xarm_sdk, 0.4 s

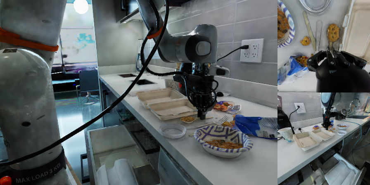R 579 -49 17, 0 0 -100, 26 97 0, 10. Camera -12 -450 292, 56 79 -24, 81 -58 -4
arm.set_servo_cartesian([579.3, -48.6, 17.2, -179.9, 0.1, 164.9])
arm.set_gripper_position(96)

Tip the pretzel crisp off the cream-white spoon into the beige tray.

arm.set_servo_cartesian([578.9, -49.2, 49.4, -179.9, 0.1, 165.3])
arm.set_gripper_position(0)
